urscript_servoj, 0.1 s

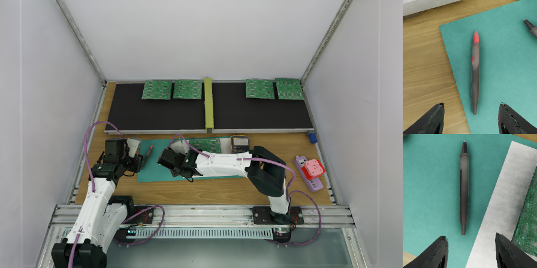R joints 72 112 80 -35 23 42, 205 102 82, 49 22 -84, 42 -91 1, 38. L joints 0 41 29 -42 6 12, 215 283 108, 58 -12 -81, -24 -97 -3, 42. Camera -164 7 950, 51 0 -86, 0 -100 0
servoj([1.2496, 1.9600, 1.4041, -0.6044, 0.4099, 0.7320]) # right
rq_move(146) # right
servoj([-0.0054, 0.7243, 0.5108, -0.7395, 0.1109, 0.2056]) # left
rq_move(134) # left

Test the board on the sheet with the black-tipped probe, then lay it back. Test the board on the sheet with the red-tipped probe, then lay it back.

servoj([1.2513, 1.9868, 1.4744, -0.6538, 0.4388, 0.7534]) # right
rq_move(149) # right
servoj([0.0254, 0.7466, 0.4960, -0.7375, 0.1599, 0.2418]) # left
rq_move(137) # left
